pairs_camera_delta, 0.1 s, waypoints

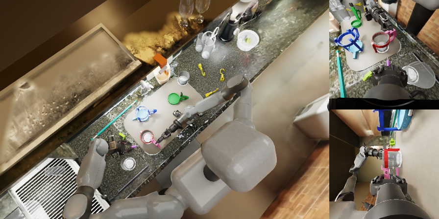R -50 215 1191, -74 64 -21, 0 31 95, 26. L -218 248 1236, 49 13 86, 24 93 -28, 36. Camera 1272, 0 -29 -96

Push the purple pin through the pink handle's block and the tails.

R: position x=+0 y=+1 z=-1 rotation rx=+0.1 ry=+0.0 rz=+0.0 grip=-26 | L: position x=+5 y=-1 z=+5 rotation rx=-0.1 ry=+0.0 rz=+0.2 grip=+1
